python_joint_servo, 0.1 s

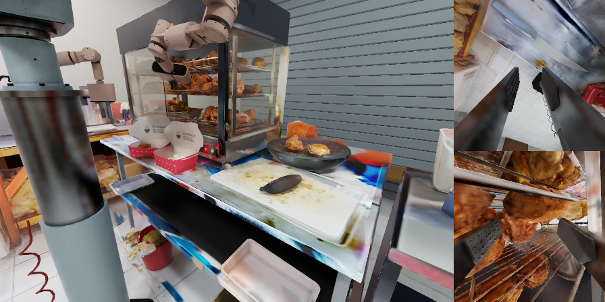R joints -22 97 5 -82 5 50 -103, 544 147 355, 71 63 -31, -62 77 15, 82. L joints 57 33 -55 -105 -64 99 -67, 314 584 175, 1 0 -100, 57 -82 1, 32. Camera -74 -723 335, 71 63 -31, 67 -75 0
right.servo_j([-0.381, 1.701, 0.086, -1.425, 0.081, 0.872, -1.792])
right.gripper.move(0.082)
left.servo_j([0.997, 0.575, -0.964, -1.841, -1.121, 1.727, -1.170])
left.gripper.move(0.032)

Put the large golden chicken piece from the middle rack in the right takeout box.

right.servo_j([-0.388, 1.740, 0.124, -1.354, 0.112, 0.875, -1.776])
left.gripper.move(0.031)
